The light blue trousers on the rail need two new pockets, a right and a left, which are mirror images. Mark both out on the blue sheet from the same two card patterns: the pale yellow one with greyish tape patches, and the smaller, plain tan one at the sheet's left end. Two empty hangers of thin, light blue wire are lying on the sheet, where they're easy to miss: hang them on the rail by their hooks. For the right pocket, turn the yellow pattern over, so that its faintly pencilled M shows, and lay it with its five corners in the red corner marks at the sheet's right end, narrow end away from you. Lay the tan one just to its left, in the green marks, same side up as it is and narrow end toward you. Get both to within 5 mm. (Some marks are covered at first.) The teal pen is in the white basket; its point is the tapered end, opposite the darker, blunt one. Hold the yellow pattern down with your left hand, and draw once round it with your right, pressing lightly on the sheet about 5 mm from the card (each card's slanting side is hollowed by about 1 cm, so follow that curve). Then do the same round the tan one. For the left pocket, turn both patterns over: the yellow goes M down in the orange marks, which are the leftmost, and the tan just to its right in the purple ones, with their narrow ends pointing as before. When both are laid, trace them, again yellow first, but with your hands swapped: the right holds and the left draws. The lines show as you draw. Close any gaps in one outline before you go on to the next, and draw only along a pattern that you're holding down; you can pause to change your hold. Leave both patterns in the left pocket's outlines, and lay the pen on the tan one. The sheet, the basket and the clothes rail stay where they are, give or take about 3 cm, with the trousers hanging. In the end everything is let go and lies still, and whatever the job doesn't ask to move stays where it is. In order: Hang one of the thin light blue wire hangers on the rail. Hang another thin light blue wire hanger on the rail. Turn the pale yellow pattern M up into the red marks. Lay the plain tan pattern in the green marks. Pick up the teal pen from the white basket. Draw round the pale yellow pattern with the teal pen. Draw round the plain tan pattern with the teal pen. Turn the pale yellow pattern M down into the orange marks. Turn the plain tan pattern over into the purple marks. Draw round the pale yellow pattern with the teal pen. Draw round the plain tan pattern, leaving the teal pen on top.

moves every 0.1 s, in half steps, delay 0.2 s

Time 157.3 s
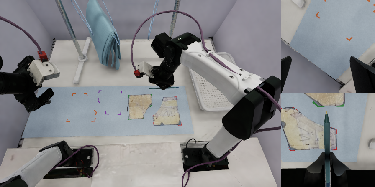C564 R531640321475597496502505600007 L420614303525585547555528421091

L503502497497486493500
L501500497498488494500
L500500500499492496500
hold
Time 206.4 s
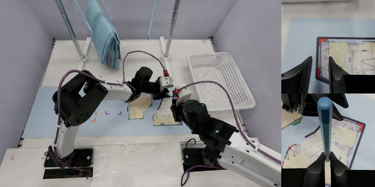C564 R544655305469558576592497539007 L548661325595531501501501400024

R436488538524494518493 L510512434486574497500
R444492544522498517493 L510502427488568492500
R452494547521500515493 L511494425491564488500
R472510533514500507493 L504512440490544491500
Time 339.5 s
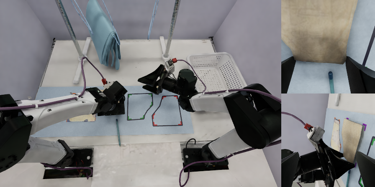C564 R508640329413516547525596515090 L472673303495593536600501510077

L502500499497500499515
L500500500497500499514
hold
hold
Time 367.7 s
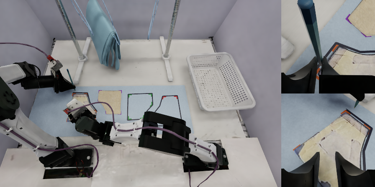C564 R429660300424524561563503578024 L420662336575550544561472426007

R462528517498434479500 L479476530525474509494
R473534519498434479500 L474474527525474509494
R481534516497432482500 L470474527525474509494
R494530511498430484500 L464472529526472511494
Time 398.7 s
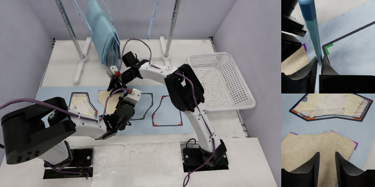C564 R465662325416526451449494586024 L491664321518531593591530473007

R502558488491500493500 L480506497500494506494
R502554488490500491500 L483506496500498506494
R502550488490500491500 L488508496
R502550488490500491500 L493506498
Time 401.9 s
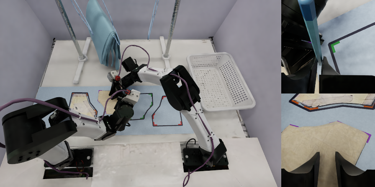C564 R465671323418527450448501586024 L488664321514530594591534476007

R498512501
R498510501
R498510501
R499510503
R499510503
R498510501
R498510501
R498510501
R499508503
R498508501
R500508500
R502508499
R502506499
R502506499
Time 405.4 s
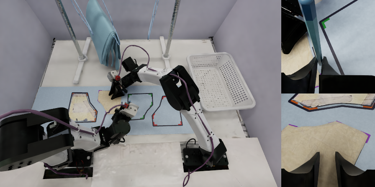C564 R465671323418526450448501585024 L488667308523530593588535467007

R502504499 L485520441493514509494
R502504499 L483520440493514509494
L452522465493502514494
R502504499 L421524490495486519494
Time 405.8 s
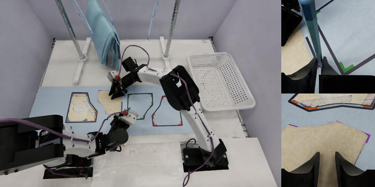C564 R465671323418526450448501585024 L488667301529531591585535461007

R502504499 L417524507495480521494
L418524509495480521494
L422524505493482520494
L420526499490484519494
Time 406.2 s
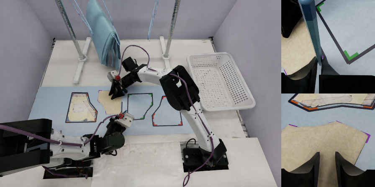C564 R465671323418526450448501585024 L484667298529532590585535461007

L419526496490482519494
L420526493490482519494
L420526493488482520494
L420524493490480517494
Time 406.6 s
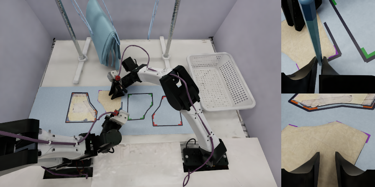C564 R465671323418526450448501585024 L477667300521534592587536467007

L417524492490480517494
L421522490491480516494
L421522490493478516494
L422520492493478516494
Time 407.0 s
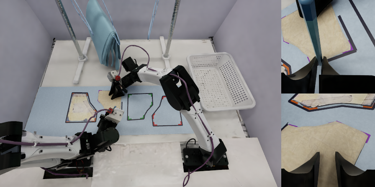C564 R465671323418526450448501585024 L471667300514536592589536472007

L422520492495476515494
L457498495496488506494
L497476499497500499494
L513466499499502496494
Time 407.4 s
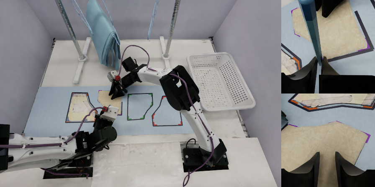C564 R465671323418526450448501585024 L464667300505537593592535481007

L520460501502502493494
L515472500
L506486498
L501494497
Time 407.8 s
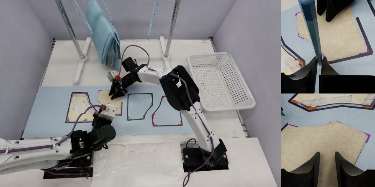C564 R465671323418526450448501585024 L465663301506536593593532481007

L504494499
L506492498
L506492500
L506492500
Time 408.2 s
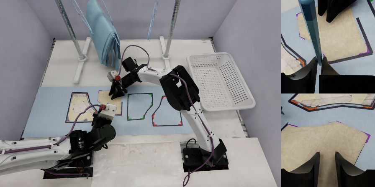C564 R465671323418526450448501585024 L464663301506537593593533481007

L504492500
L503494501
hold
hold
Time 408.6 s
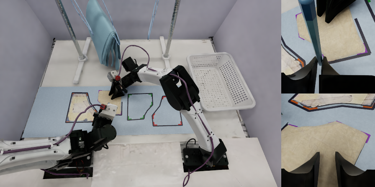C564 R465671323418526450448501585024 L465662300506537593593532481007

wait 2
L496486523493504494494
L495474547486510486494
L515466559483526483494
L543470554481546486494
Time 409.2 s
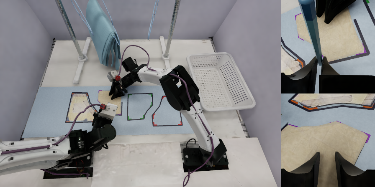C564 R465671323418526450448501585024 L465662300507537593593532480007

L556482544484566487494
L551484547489572478494
L531478557499564475494
L528470560508562471494
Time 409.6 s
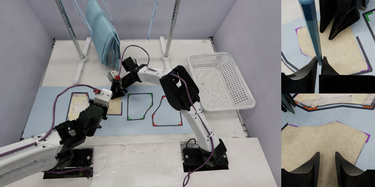C564 R465671323418526450448501585024 L464657311517545588594520471007

L527466562518562474494
L522462567525562477494
L521456575532564477494
L527450580537568479494
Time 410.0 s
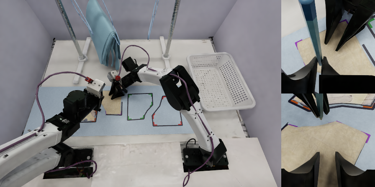C564 R465671323418526450448501585024 L461657319533546582591509459007

L528464571531560481494
L524476555525550486494
L519486538519538488494
L514492529514530492494
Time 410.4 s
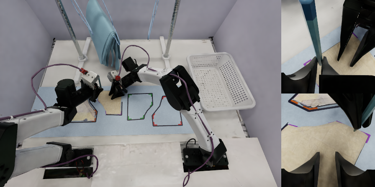C564 R465671323418526450448501585024 L458659332552539576582501443007

L511496522512524493494
L509498518513522495494
L511498513513520495494
L512498508514520497494
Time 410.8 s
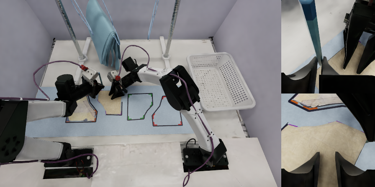C564 R465671323418526450448501585024 L458661336560537571577499436007

L512496508516520496494
L510496509516520496494
L510498509515518494494
L509494507516516496494
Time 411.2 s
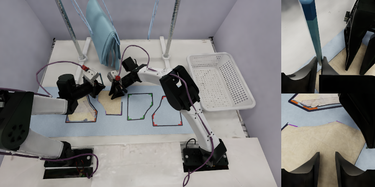C564 R465671323418526450448501585024 L459664338563536568574497433007

L509486505514514497494
L508480503514514497494
L507480502514512497494
L506482500512512497494
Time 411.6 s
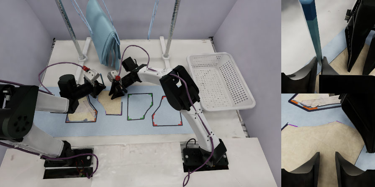C564 R465671323418526450448501585024 L459665339565535567573497431007

L506484498512512497494
L506488498510510498494
L505494496506508500494
L505500496502506499494
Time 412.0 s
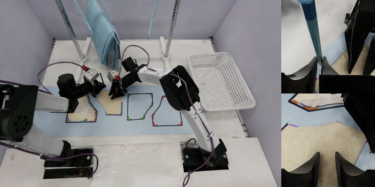C564 R465671323418526450448501585024 L460664339567533567571499430007

L502504495
L500506496
L499506496
L497506499
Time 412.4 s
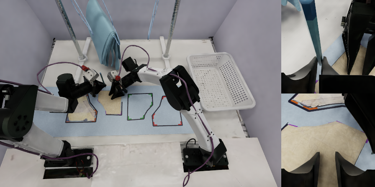C564 R465671323418526450448501585024 L460662339570530565568501427007

L497506499
L497506499
L499504498
hold
L499504498
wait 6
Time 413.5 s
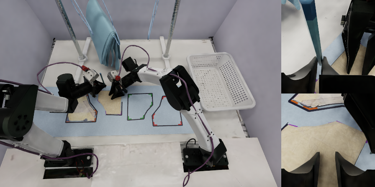C564 R465671323418526450448501585024 L460663339570530565568500427007

hold
L496520495
L493542488
L489544477494500500494
L487532467487500501494
L467518476488490503494
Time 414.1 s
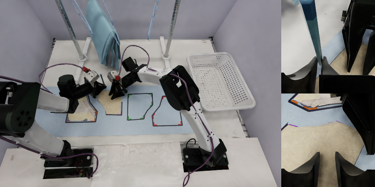C564 R465671323418526450448501585024 L460666338570531565568499427007

L448514488493482505494
L440514489495480504494
L442514491495480504494
L448520484491484504494
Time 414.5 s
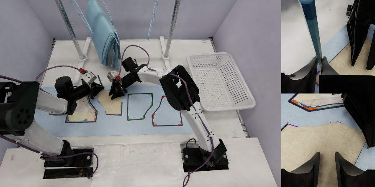C564 R465671323418526450448501585024 L456666338567531568571499430007

L453524478489486504494
L479528452486496501494
L508530424480506497494
L524530413480510497494
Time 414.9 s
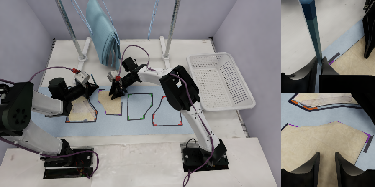C564 R465671323418526450448501585024 L448666339561531573577500436007

L526530414479512495494
L520532419480510497494
L516536421478510498494
L515536419476510499494
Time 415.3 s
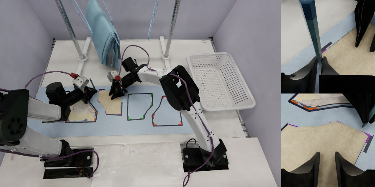C564 R465671323418526450448501585024 L448666332561532572576499435007

L514538417474510500494
L514540415472510500494
L515540412470508501494
L512544411467508504494
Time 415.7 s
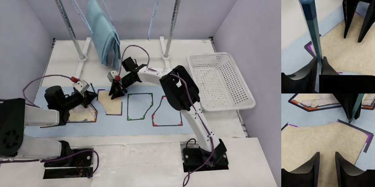C564 R465671323418526450448501585024 L449666325563534570574499433007

L509550408465506505494
L524542419470512505494
L541534430476520505494
L547530439479522506494
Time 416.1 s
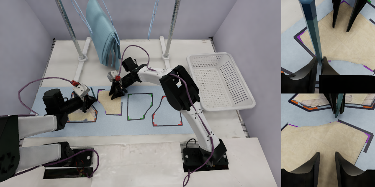C564 R465671323418526450448501585024 L450666319564539567573498431007

L547526445481524507494
L539524446481522507494
L536522445480520508494
L536528432477522507494
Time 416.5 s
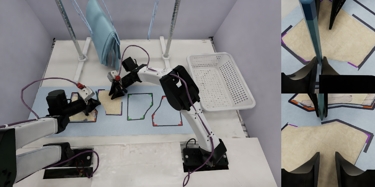C564 R465671323418526450448501585024 L456667314569542559566499425007

L535532420474524506494
L529534420477522507494
L527536421476522510494
L527536410474524506494
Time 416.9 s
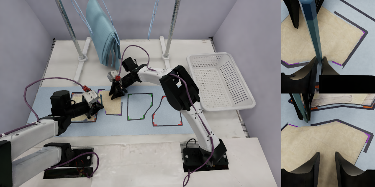C564 R465671323418526450448501585024 L461667308573546551558498419007

L525536400474526504494
L520534399475526503494
L520534398477528503494
L513514435486518501494
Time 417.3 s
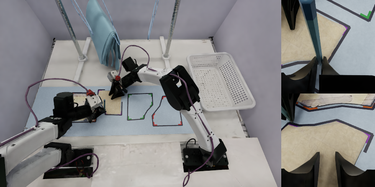C564 R465671323418526450448501585024 L464667302576549543550498413007

L508500465492508501494
L503488490496502500494
L502478506502500499494
L503478512
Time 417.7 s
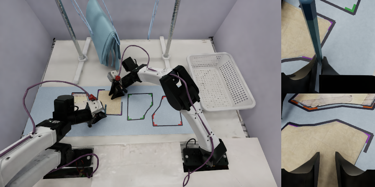C564 R465671323418526450448501585024 L466667296578551538545498411007

R498492501500500500500 L504472516506500500494
R497484503503500501500 L504474516506500498494
R495478504503500503500 L503474514506502498494
R496474506506500504500 L504476511506502498494
